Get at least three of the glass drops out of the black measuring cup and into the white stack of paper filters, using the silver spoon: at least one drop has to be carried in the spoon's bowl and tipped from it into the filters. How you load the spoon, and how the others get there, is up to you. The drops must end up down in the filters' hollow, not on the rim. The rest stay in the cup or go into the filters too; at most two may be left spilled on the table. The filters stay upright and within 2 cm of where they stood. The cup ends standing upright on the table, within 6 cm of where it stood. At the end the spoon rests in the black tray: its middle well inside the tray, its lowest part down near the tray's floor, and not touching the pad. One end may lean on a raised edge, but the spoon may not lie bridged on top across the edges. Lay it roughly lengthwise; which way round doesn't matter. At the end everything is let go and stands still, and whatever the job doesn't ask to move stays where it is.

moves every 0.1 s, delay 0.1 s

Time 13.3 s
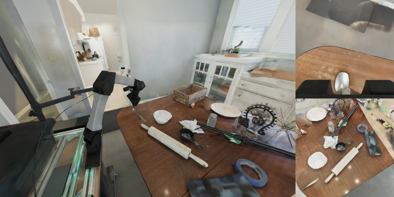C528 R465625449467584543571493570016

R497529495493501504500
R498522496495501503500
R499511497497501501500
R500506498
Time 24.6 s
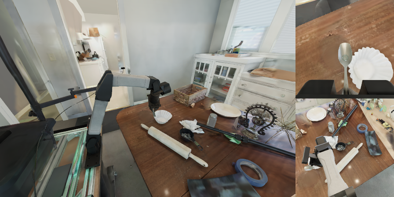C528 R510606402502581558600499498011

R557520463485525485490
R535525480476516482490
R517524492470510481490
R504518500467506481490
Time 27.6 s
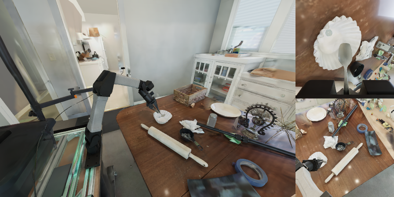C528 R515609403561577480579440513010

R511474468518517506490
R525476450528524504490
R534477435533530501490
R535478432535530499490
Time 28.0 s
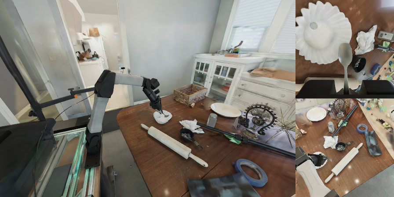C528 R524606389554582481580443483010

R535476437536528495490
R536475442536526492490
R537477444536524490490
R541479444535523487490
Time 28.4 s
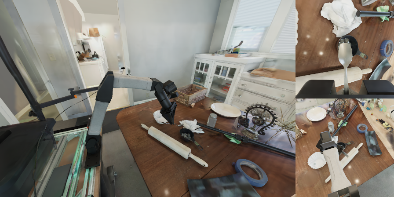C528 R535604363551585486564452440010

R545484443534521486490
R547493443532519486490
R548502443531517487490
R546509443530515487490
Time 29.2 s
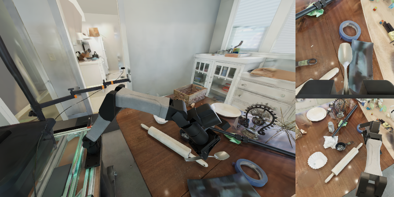C528 R560608314568574499515484402010

R535529459515504485490
R521531477510501491490
R512528489506499496490
R508511499503497496490
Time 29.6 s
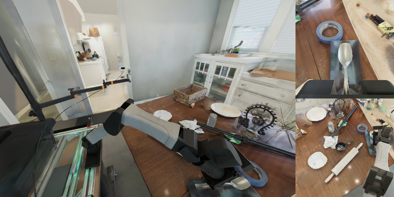C528 R565621300572570500505494400010

R507501503502497496490
R506499505502496497490
R505498506502496498490
R504499506502496498490
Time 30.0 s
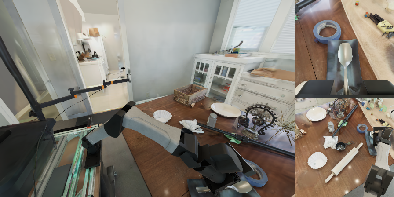C528 R566622300573569500505494400010

R504499506502496498490
R504499505502497498490
R503499503
R502500501
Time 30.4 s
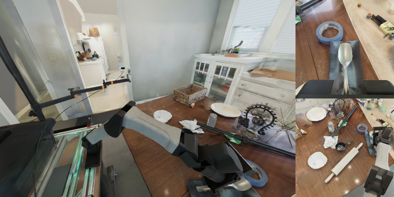C528 R567621301574568503508496400010

hold
hold
hold
R501498499
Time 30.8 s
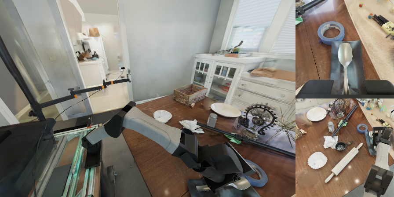C528 R567622302574568504509497400010

R501498499
R501498499
R501498499
R501498499
R501498499
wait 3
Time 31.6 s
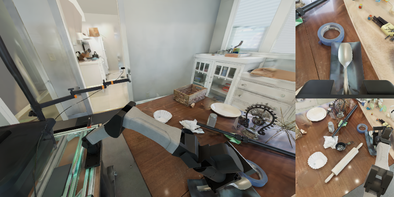C528 R567621302574567504508496400010

hold
R499509499501500503490
R500517498502501506490
R500520498502500506490
R496523500502500506490
R490522503502500507490
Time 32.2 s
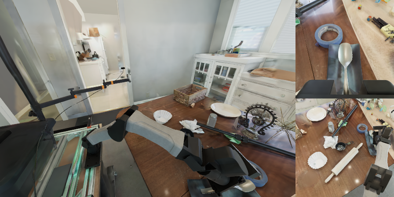C528 R570625300574567504508496400010

R490519503502500506490
R490516502502500506490
R490516503502500506490
R490515503502500506490
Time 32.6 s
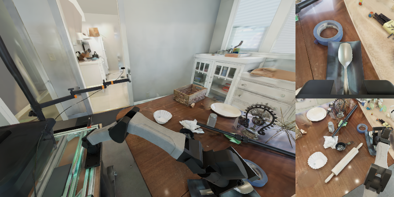C528 R570627301573568504509497400010

R491512503502500505490
R491509502501500505490
R491508502501500505490
R491508502501500505490
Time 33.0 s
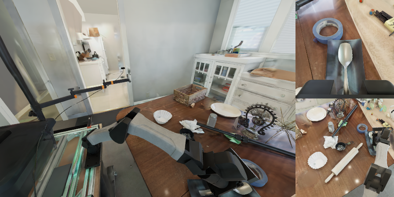C528 R570628301573568504509497400010

R491508502501500504490
R493507502501500504490
R494506501501500503490
R495505501
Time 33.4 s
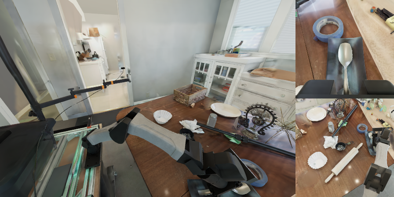C528 R568629301571570505509499400010

R497504500
R499503500
R499502500
R499502499
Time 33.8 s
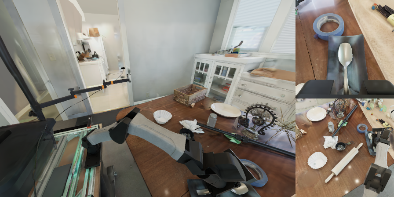C528 R568630301570571506509499400010

R499502499
R499502499
R499502499
R499502499
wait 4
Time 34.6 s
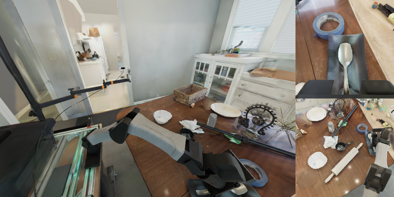C528 R568630302570571506509499400010

R501499499499501499517
R501499499499501499517
R502498498499501499517
R504493498
R501487500500500499500
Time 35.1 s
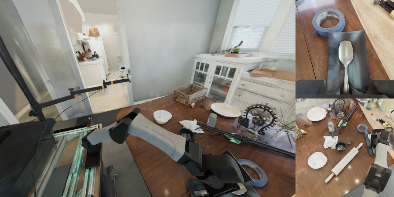C528 R567632302569572506509500400026

R497483502501500502500
R495475502
R494468503501500503500
R491464504502500504500
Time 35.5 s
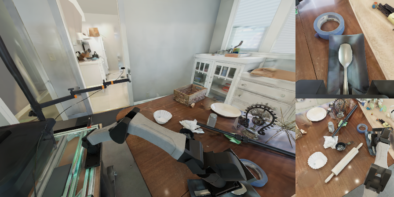C528 R567627302569572506509499400026

R489460505502500504500
R494462503501500501500
R497471501500500500500
R495488502
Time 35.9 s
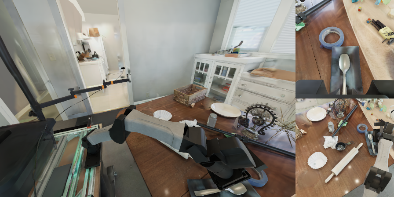C528 R569611301573568504509497400026

R493501503502501504500
R491510504503500506500
R491513504503500506500
R492512504503500506500
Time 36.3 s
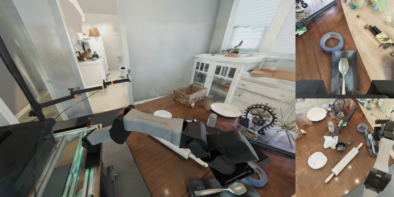C528 R569609301573568504509497400026

R493509503502500505500
R494506502502501504500
R496502502
R499498501
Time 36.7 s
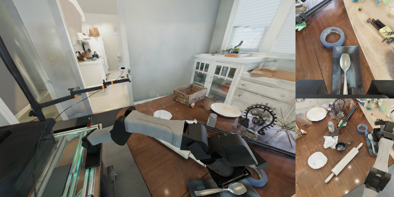C528 R567612302570571506509499400026

R501496500
R502496499
R502498500
hold
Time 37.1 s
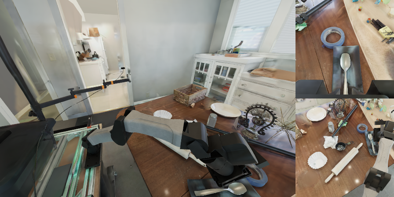C528 R567610302570571505509499400026

R500503500
R500503500
R500503501
R500502500
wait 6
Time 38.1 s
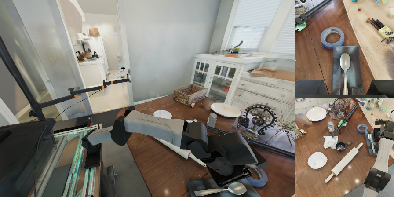C528 R567611302570571505508499400026

hold
hold
hold
hold
R502493508497494498518
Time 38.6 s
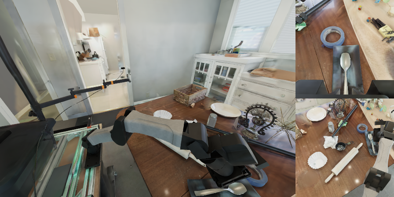C528 R567611302570571505508499400026

R503487516494489497518
R501482537491480496512
R499467552489474493500
R498454575487466490500
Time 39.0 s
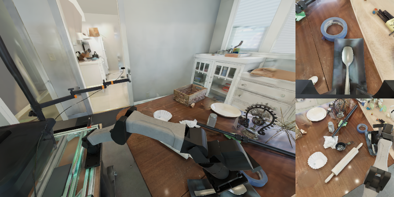C528 R563621307562578510517499402043

R502441587487461486500
R502442590487459484500
R499450588488459484500
R494464585489460486500
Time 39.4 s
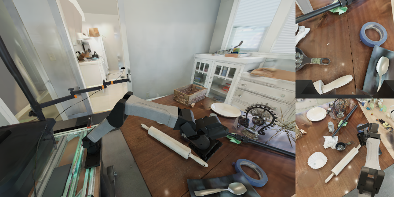C528 R560614335559577526552489415043

R492472584490460487500
R494478583492461486500
R495478584493461484500
R496482575495466484500
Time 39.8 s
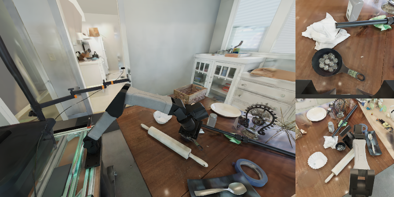C528 R554618360547578540579482441043

R498485566496470484500
R498488545498480488500
R497491528499487491500
R501483515501493492500
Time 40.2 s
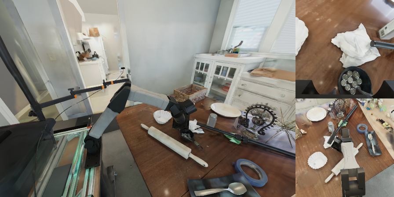C528 R550625377539579548590479462043

R504477507501495492500
R508471507502496491500
R508470507502496491500
R507470507502496491500
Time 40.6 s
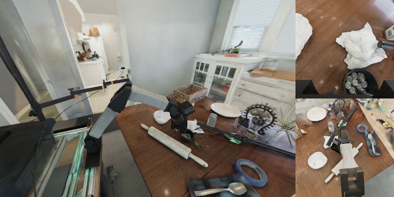C528 R549627377538579548590479463043

R507470507502496491500
R506472506502497492500
R505476505502498493500
R503485503501499496500
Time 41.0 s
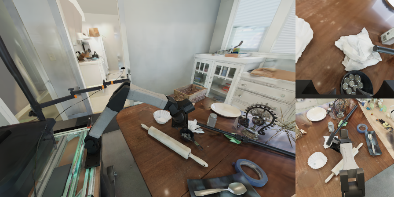C528 R550621378542576550590473464043

R501497502
R499505500
R498507499
R498507499
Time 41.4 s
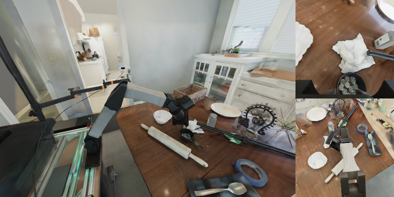C528 R551618378544574551589471465043

R498507499
R498507500
R498506500
R498506499
R499506499
R499506499
R498506499
R498506499
R499506499
R499506500
R499505500
R499503499
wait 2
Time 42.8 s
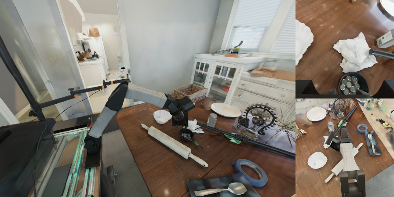C528 R551620378543575550590473465043

R501498500
R501498500
R500507502500500501500
R499516504499500503500
R497525503499500505500
R496532502499500507500
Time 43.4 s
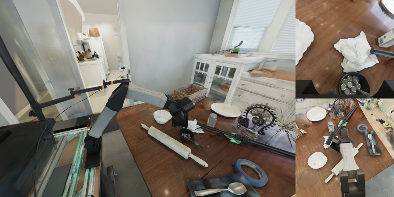C528 R550623378541576550590475465043

R496527502499500506500
R497520502499500504500
R498509502
R500502502
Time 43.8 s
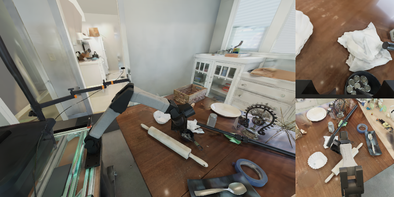C528 R549631378536579550592480465043

hold
hold
hold
R500501502
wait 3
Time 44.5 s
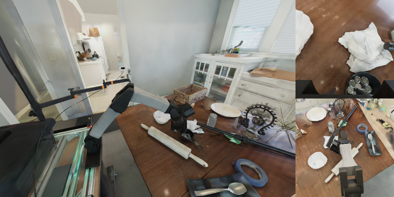C528 R549631379536579549592480465043

hold
hold
R500500499501500500460
R500501500501500500460
R500501500501500500469
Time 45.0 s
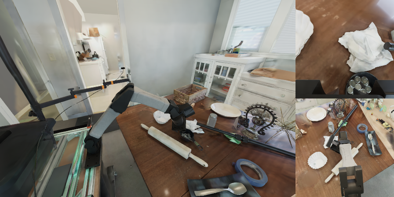C528 R549631379536579549592480465010

R500501500501500500490
hold
hold
hold
